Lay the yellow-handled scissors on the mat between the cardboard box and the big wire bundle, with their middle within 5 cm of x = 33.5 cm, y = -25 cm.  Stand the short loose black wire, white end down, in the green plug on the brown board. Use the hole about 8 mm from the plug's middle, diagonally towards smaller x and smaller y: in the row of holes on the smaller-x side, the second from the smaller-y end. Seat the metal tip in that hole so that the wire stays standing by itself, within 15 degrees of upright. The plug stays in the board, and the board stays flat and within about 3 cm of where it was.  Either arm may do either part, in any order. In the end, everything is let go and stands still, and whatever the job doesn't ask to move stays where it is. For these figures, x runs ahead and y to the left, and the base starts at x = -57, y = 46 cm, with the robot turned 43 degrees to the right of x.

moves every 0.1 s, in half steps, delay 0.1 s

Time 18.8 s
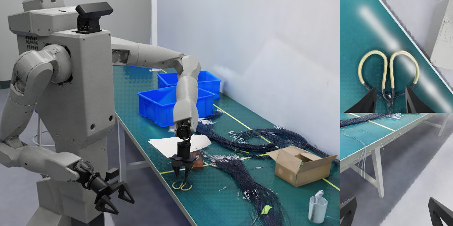C520 R458696550578537449446497416089e328684642 L510716637494599484406500533035e519619745 E500542

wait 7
L502500499
L502502499
L502506499499502498500
L502508499e484532512
L503512498e480540513
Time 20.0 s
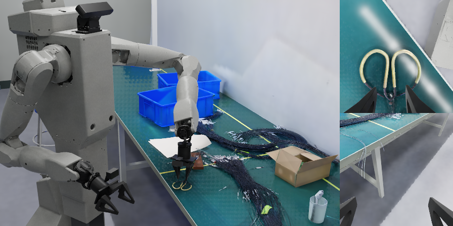C520 R458696550578537449446497416089e328684642 L512716636495598483406502534035e519620745 E500542

L496524505e479542511
L489532516
L491526515
L499514503
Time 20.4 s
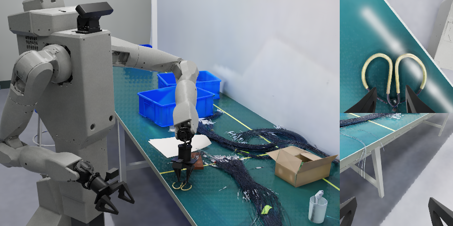C520 R458696550578537449446497416089e328684642 L511720637495599484406501534035e516626746 E500542

L502510499e489518505
L502510499e487522506
L495516503
L486522511
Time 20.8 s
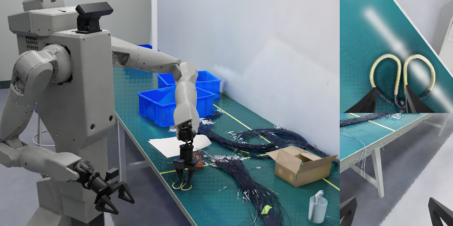C520 R458696550578537449446497416089e328684642 L513720636497598482406503534035e515628747 E500542

L492514505
L498504501
hold
hold
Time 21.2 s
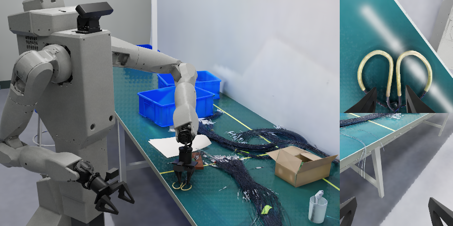C520 R458696550578537449446497416089e328684642 L513722638496599484406502533035e515629747 E500542

hold
L498502501500500500465
L500500500500500500465
L499500498500500500480
L497502502
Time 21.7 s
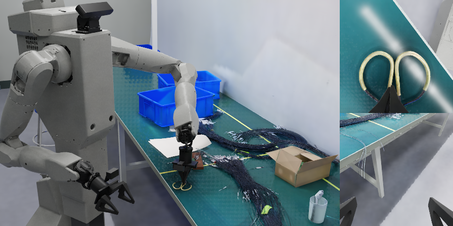C520 R458696550578537449446497416089e328684642 L513722637495599483406501533000e515629747 E500542

hold
hold
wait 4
L500498500500500500516
L502498499500500500516
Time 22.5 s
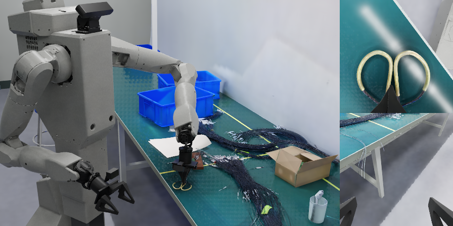C520 R458696550578537449446497416089e328684642 L512722638495599484406501533001e515629747 E500542

L502498499500500500529
L502498499499500498518
L506498499498500497511
hold
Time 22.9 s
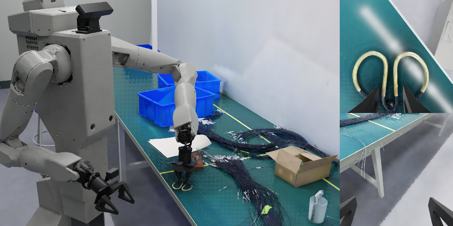C520 R458696550578537449446497416089e328684642 L512722637495598483406501533030e514629747 E500542

L496500500
L497502499
L496506498e491514501
L494510499e491518501
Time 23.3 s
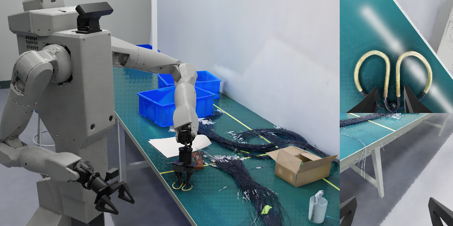C520 R458696550578537449446497416089e328684642 L513723637496598483406502533031e514629747 E500542

L490512499
L490508499
L489508502
L489508502
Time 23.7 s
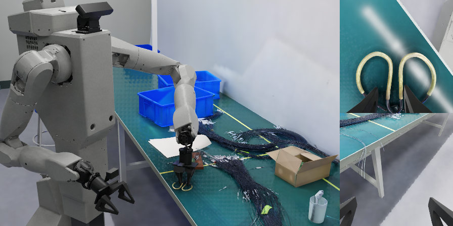C520 R458696550578537449446497416089e328684642 L513723637497598483406502533031e513631747 E500542

L488506500
L488506500
L489508502
L489508502
L488506500
L488506500
L488506500
L489508502
L489508502
L488506500
L488506500
L488506500501500502468
L489506502501500502468
L488504503502500503482
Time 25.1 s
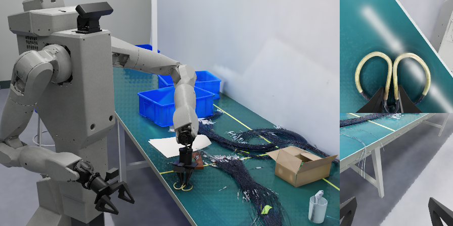C520 R458696550578537449446497416089e328684642 L513723637496598483406502533018e513631747 E500542

L488502503502500503483
L490502504501500502483
L492502503501500502483
L492502503
L492502503
L492502503
L494502501
L494502501
L494502501
L494502501
L494502501
L494502501
L494502501
L497502502
L497500502
L494500501
L495502503
L497500502
L497500502
L497500502
L497494502
L498488501
L501472502
L507458500
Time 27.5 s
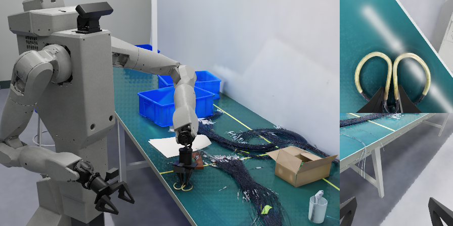C520 R458696550578537449446497416089e328684642 L512723637496599483405502533018e513631747 E500542

L519434497
L542414492496500493490
L569402490494496490490
L584402487494494487490
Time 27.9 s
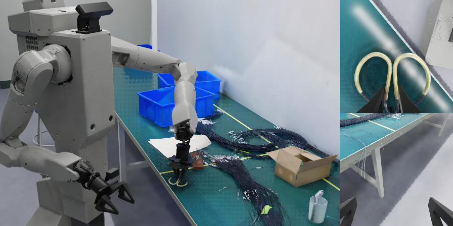C520 R458696550578537449446497416089e328684642 L510715638491598485406496534018e515626748 E500542

L593424491495492489490
L600440494495492489490
L586456493495492489490e501488509
L584470499498490489490e498498508
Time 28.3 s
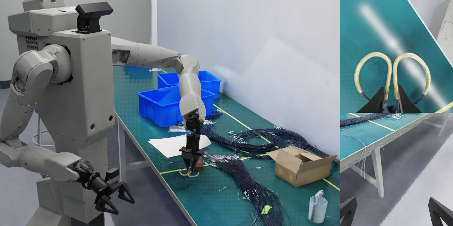C520 R458696550578537449446497416089e328684642 L524706638494599484404499529018e518618749 E500542

L585480501497488492490
L584488506499488494490
L594482503496488490490
L596478499496488490490
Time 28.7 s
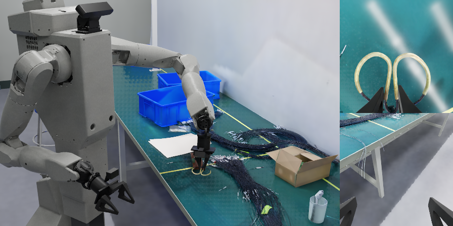C520 R458696550578537449446497416089e328684642 L536707641497599485403500523018e518619750 E500542

L593476498497488492490
L598472495498488489490
L600468489495490489490
L595470490495490489490e505500485
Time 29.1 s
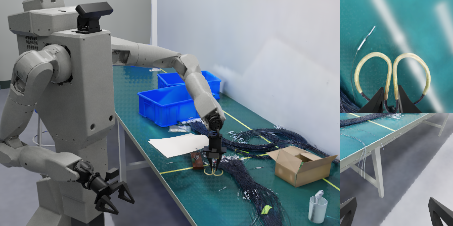C520 R458696550578537449446497416089e328684642 L550708643499599486401501515018e518618748 E500542

L597470493496488490490e504500483
L598474498496488490490
L589484503499490491490
L590480500499490491490
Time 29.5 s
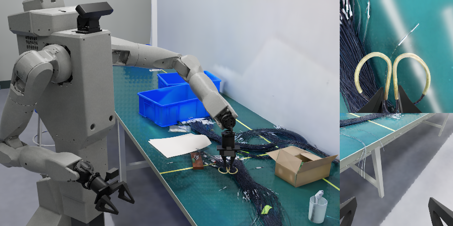C520 R458696550578537449446497416089e328684642 L564707644503599485400504508018e519619745 E500542

L594474495497488492490
L596468494496488490490
L596472494496490490490
L596476494496490490490
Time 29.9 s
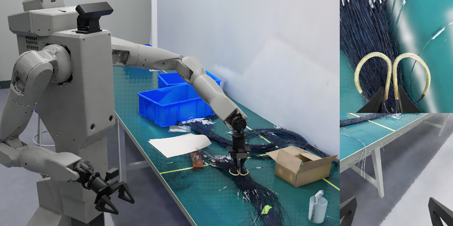C520 R458696550578537449446497416089e328684642 L576710646504599487400504501018e520620740 E500542

L580478492496492490490
L573488492497496492490
L577498494499496494490
L577506492497496492490
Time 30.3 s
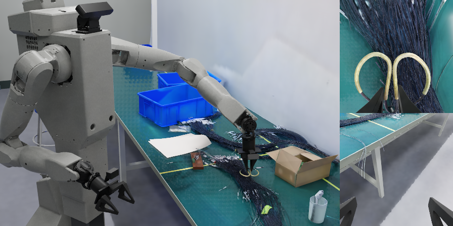C520 R458696550578537449446497416089e328684642 L590713647506599487400506496018e521622733 E500542

L561510492497498492490
L542500495499500494490e497514473
L532502494e497516476
L530506495
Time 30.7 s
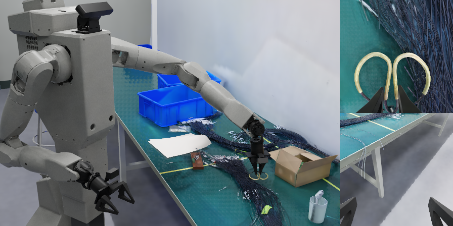C520 R458696550578537449446497416089e328684642 L597716647508599487400508496018e522624726 E500542

L533504496
L532496494
L530492495499500494490
L527496495499500494490
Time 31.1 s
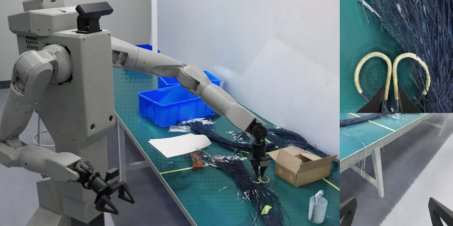C520 R458696550578537449446497416089e328684642 L599720647506599486400506495018e521627722 E500542

L522496498499500494490
L521498499
L523494500
L525486494499500494490
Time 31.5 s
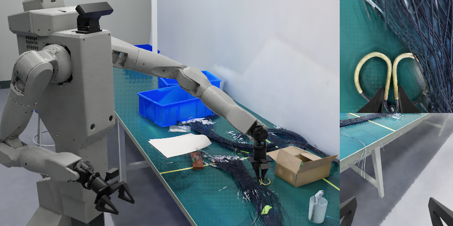C520 R458696550578537449446497416089e328684642 L600723647506599486400505496018e521628720 E500542

L525486494499500491490
L525486494499500491490
L525486494499500491490
L525486494498500489490
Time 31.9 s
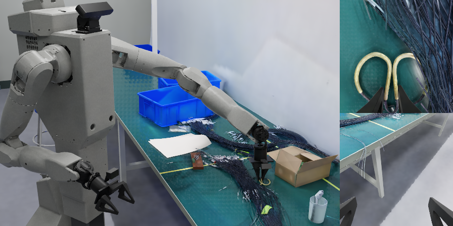C520 R458696550578537449446497416089e328684642 L601723647504599486400503495018e521629719 E500542

L525486494498500489490
L525486494498500489490
L523486495499500491490
L521486496499500491490
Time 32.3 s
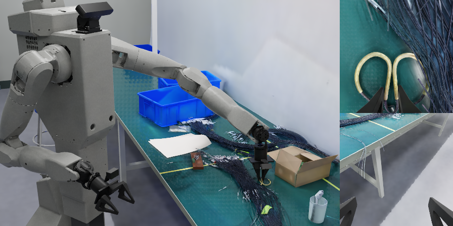C520 R458696550578537449446497416089e328684642 L601723647505599485400504495018e521629719 E500542

L521486496499502491490
L523486495499500491490
L521486496499500491490
L521486496501500490490
L521486496501500490490
L522486498499500491490
L522486498499500491490
L521486496499500491490
L521482496499500491490
L524478497499500491490
L528476499499500491490
L531472500501500490490
L529474498499500491490
L529474501499500491490
L528478499499500491490
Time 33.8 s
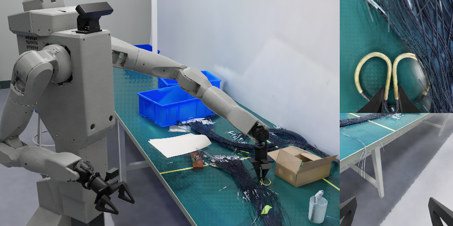C520 R458696550578537449446497416089e328684642 L601723647505599486400504496018e521629718 E500542

L529478501499500491490
L528478499499500491490
L528478499499500491490
L528476499499498491490
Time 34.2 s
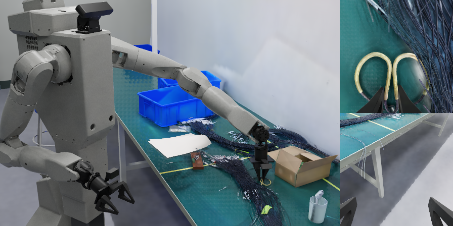C520 R458696550578537449446497416089e328684642 L601723647505599485400504496018e521629718 E500542

L528478499499498491490
L520482502500500493490
L510488501
L505488497
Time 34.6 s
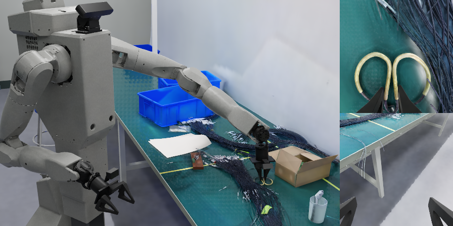C520 R458696550578537449446497416089e328684642 L603723647508599486400508496018e521628718 E500542

L501490494
L501494497
L499496498
hold
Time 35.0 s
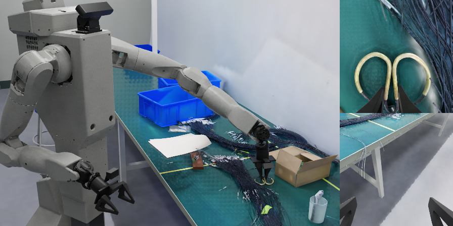C520 R458696550578537449446497416089e328684642 L604722647509599486400509496018e521628718 E500542

hold
L500502500
L500504500
L499506498
L498508501
L497508499500500500514
L496506498500500500513
L497504499500500500511
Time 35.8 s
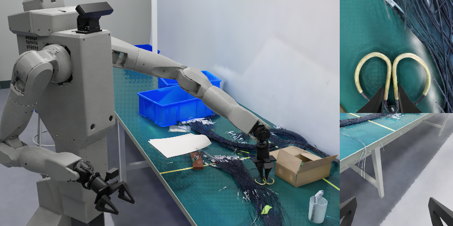C520 R458696550578537449446497416089e328684642 L605722647510599486401509496028e521628717 E500542

hold
hold
hold
hold
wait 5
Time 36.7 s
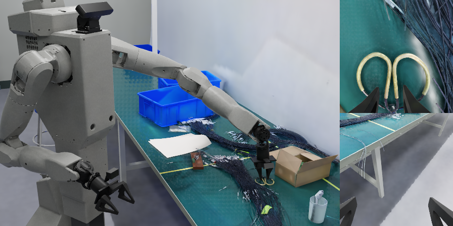C520 R458696550578537449446497416089e328684642 L605723647510599486401509496029e521628718 E500542

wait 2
L500492500
L497488499
L493474500
L486462497
L475450502
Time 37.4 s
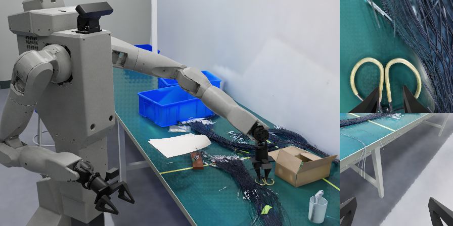C520 R458696550578537449446497416089e328684642 L601721645508599486400508497029e521627721 E500542

L472438504
L461436506498496501495
L455440507500496500495
L445452513501490502495
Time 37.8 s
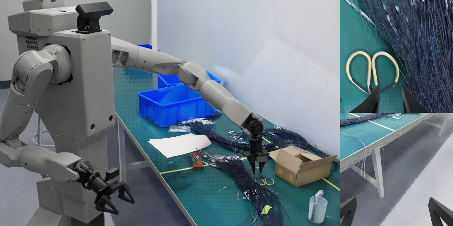C520 R458696550578537449446497416089e328684642 L594712645509599486400508496026e521624729 E500542

L440458517501484502500
L446470520499482503500
L450490526502484503500
L457508529503484505500
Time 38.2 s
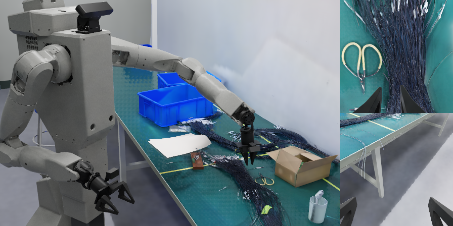C520 R458696550578537449446497416089e328684642 L585703645510598485401508486022e520620739 E500542

L468500527502484503500
L489468512499484498500
L497456502498486497500
L495466503499486498500
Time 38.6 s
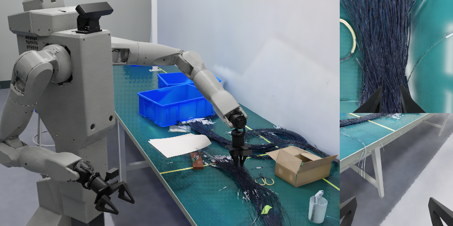C520 R458696550578537449446497416089e328684642 L577706651509599489404506473022e522611744 E500542

L485482510500486500500
L478488514501488502500
L477492519501486502500
L475492520501484502500
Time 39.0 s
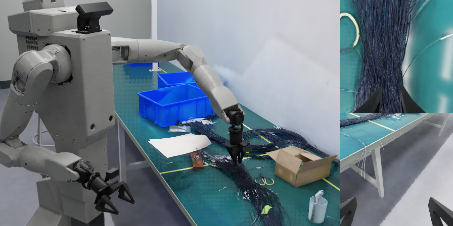C520 R458696550578537449446497416089e328683642 L572706653509599490407505464022e523605746 E500542

L474492519502482503500
L464492522503478505500
R500496500e500502500 L455490526501474506500e487496536
R501494502e500514500 L440496528501472509500e484506543
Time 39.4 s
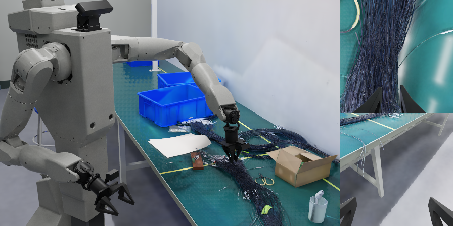C520 R458696550577537449446497416089e328682642 L568704656510599491413505452022e521603749 E500542

Re500516500 L445502537502470506500
R500510500 L448506537502470506500
R500508500 L442508536502468506500e470534550
L435506536502466506500e465538553
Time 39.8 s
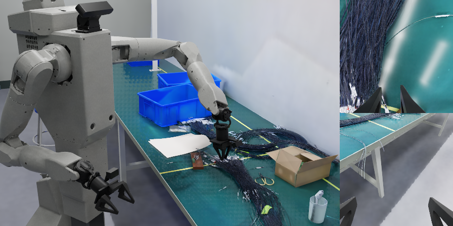C520 R458696550577537449446497416089e328683642 L558703661508600494424502435022e518604757 E500542

L427510541502460506500e462538557
L411520554502458511500
L415524556502460511500
L438512541503468508500
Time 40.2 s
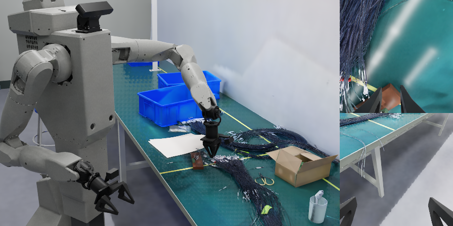C520 R458696550577537449446497416089e328683642 L545704667506600495445499417022e512609765 E500542

L456502528500476504500e465524534
L464502522500478504500e462532533
L451516531504478507500e465512527
R498494501e499458503 L448522533504478507500e469502522
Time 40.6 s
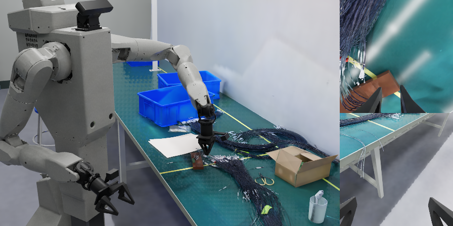C520 R458697550577537449446497416089e328679642 L540702671506600495457498410022e508610771 E500542

L448522530503478508500e473492517
L455514530504482507500e474490519
R498504501 L464504522503484505500
L473498517502486503500
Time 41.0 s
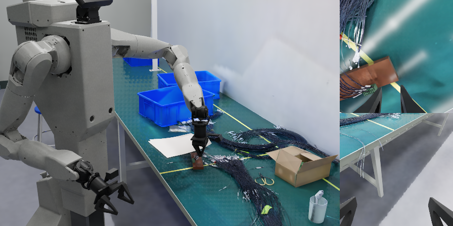C520 R458695550577537448446496416089e328673642 L532706675503600497469498405022e504610773 E500542

L477490512500488504500
L476492515502488503500
L474500514502488503500
R501504502 L467498516503488505500
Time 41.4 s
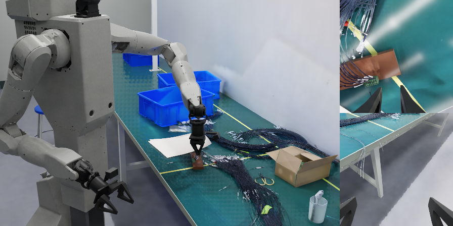C520 R458695550577537448446496416089e328667642 L530705677503600497477498403022e501607775 E500542

R501506502 L469498515502486506500
R501504502 L466496517502484506500
L461496520503482505500
R502496499 L454496524503480505500
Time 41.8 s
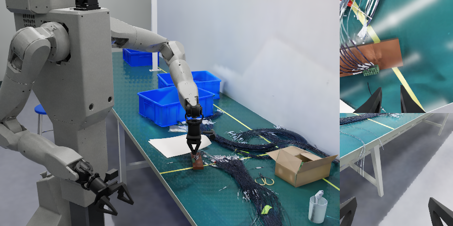C520 R458696550577537449446496416089e329660642 L524705680502600498489498401022e497604776 E500542

Re507460496 L453494523502478506500e466482521
R500508500 L448498526502474506500
R497512502 L436502533504470510500
L424504541505464511500e439484527
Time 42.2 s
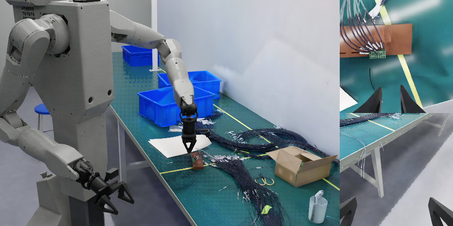C520 R458697550577538449446497416089e330652641 L518704684501600497503497400022e492601779 E500542

L415506542505458511500e427490530
L412520544505456511500e419498525
R500504500 L409536548506456513500e414516528
R498508501 L421542540505464511500e428524524
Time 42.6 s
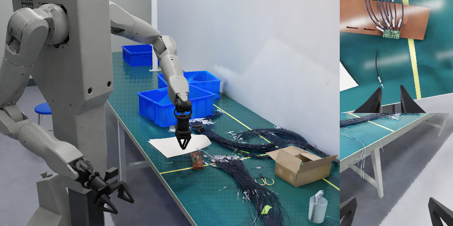C520 R458695550577537449446497416089e332644640 L511701687499600497519497402022e484599781 E500542

R498508501e503496501 L431556536504470510500e436540519
R498510501e498510501 L441562530503476508500e447546514
R498516501 L454552522503484508500e463538509
R497518499 L470540512502494506500
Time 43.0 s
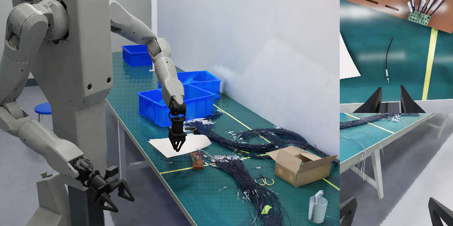C520 R458694550577537448446496416089e332642640 L502709692495600498534500406022e477602783 E500542

R500510500 L491526501
L506516494
L504514495
L503514493
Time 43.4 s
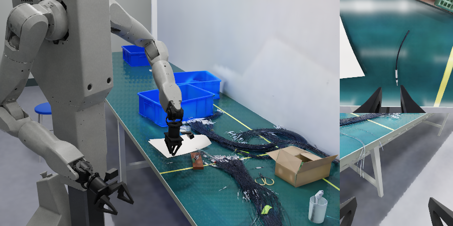C520 R458696550577537448446496416089e332642640 L500714693493600499535502406022e474605782 E500542

L504516495
L504510495e489518497
L501508494e489516497
L500506496
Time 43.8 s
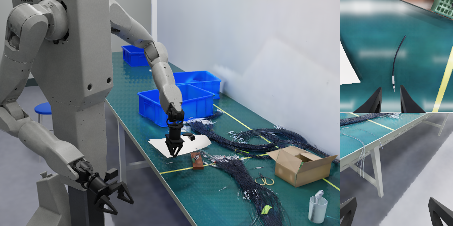C520 R458696550577537449446496416089e332642640 L502715692495600498535500406022e473606782 E500542

L490508499
L494506502
L497504499
L497504499
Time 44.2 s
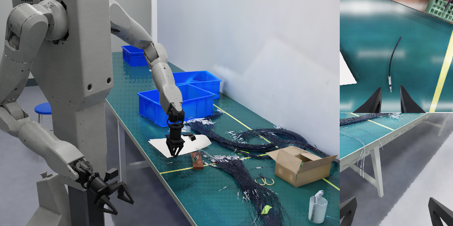C520 R458696550577537449446496416089e332642640 L502715691495600498535500406022e472607781 E500542

L497504499
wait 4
L500504500
L500506500
L498508501502498499500
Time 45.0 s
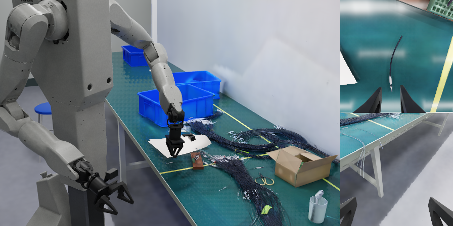C520 R458696550577537449446496416089e332642640 L502716691494600498535500406022e472608781 E500542

L497510499
L496518500499496498500
L496524500499494498500
L495526503502494499495e476522496
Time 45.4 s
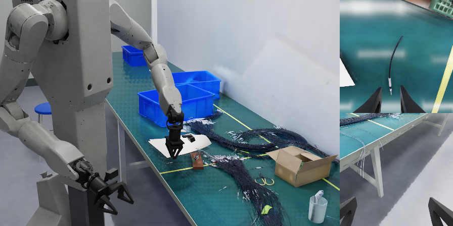C520 R458696550577537449446496416089e332642640 L501718691495600498536500407022e471609780 E500542

L494524502502494499495e475524494
L490520499
L494518502
L499516503
